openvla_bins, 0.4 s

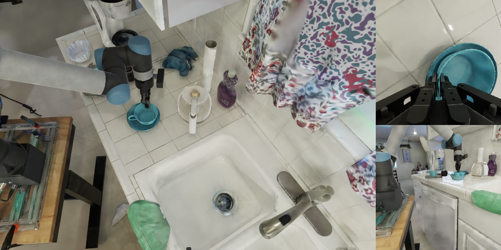R -178 -93 1052, -4 65 75, -1 76 -66, 4. Camera 948, 1 -47 -88

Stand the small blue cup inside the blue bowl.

128 128 128 128 128 128 1
